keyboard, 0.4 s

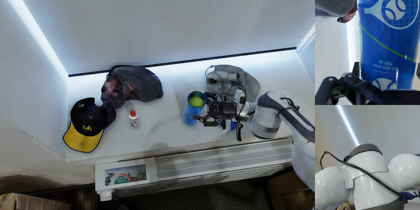R 143 849 420, -100 -1 9, -9 -2 -100, 87. Camera 985, -1 89 45, 100 1 0

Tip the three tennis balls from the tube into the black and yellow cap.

> d1 s1
